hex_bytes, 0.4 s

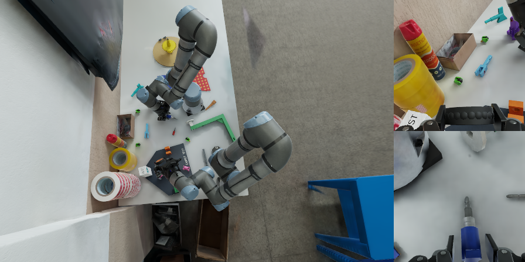R -202 1390 491, 35 93 -8, -21 -1 -98, 40. L -212 1217 152, -60 57 56, 78 28 55, 57. Camera 1429, 0 96 26, 100 0 0

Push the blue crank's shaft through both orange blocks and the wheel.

7FF8008348008008008AA800800800800800800D03
